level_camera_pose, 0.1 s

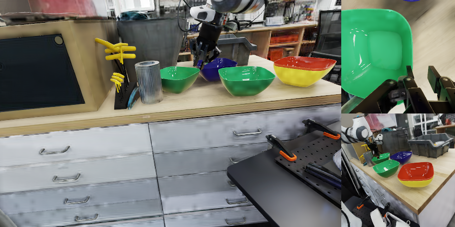R 103 176 734, -28 93 23, 74 37 -56, 28. Camera 300, -4 47 88, 100 8 0
R526544433472593523574537444028

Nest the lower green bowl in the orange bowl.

R524544434471593521576536446027
